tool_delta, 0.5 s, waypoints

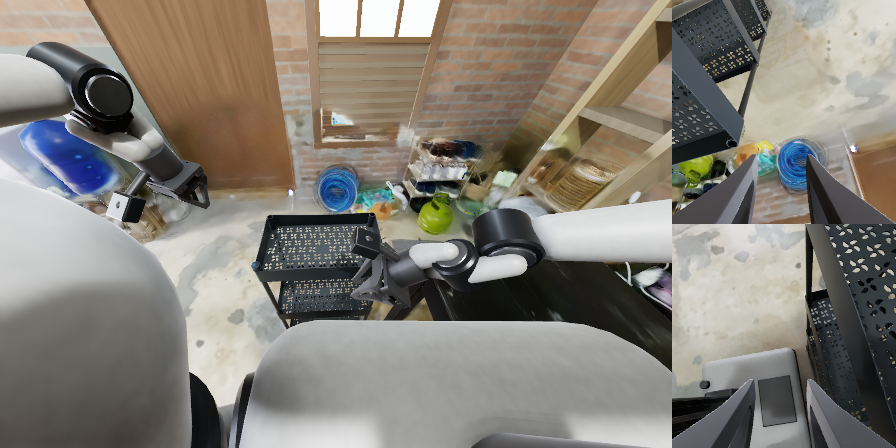R 49 378 184, -70 72 2, 15 11 98, 32. L -295 293 339, 7 98 19, -93 0 36, 31. Base. Camera 1326, 1 73 69, 100 -2 0

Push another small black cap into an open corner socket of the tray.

R316493422491467521502 L500500500500500500501 B500500500
